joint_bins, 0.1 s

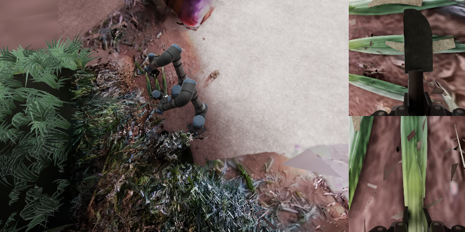R joints -163 -113 -120 -55 102 -147, 52 -632 33, 11 34 -93, 96 -30 0, 22. L joints -139 -114 -120 -16 66 -215, 199 -385 109, -10 -50 -86, 30 81 -50, 22. Camera 555 643 1993, -20 -33 -92, -85 52 0

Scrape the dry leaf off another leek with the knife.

128 128 128 128 128 128 0 124 123 134 127 129 124 0
